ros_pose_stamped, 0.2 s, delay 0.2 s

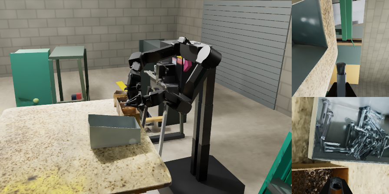R 523 133 189, 32 50 -81, 94 -4 34, 11. L 589 275 242, 92 -34 -19, 18 -7 98, 8. Camera 988 1687 817, -32 -88 -34, -94 34 0
right_pose: {position: {x: 0.5230, y: 0.1329, z: 0.1892}, orientation: {x: -0.653, y: -0.691, z: -0.304, w: 0.059}}
right_gripper: {position: 0.0114}
left_pose: {position: {x: 0.5887, y: 0.2754, z: 0.2416}, orientation: {x: 0.635, y: 0.438, z: 0.365, w: 0.520}}
left_gripper: {position: 0.0085}

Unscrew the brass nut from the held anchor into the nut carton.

right_pose: {position: {x: 0.5255, y: 0.0980, z: 0.1512}, orientation: {x: -0.722, y: -0.688, z: -0.057, w: 0.032}}
right_gripper: {position: 0.0000}
left_pose: {position: {x: 0.5887, y: 0.2752, z: 0.2418}, orientation: {x: 0.635, y: 0.438, z: 0.365, w: 0.521}}
left_gripper: {position: 0.0000}
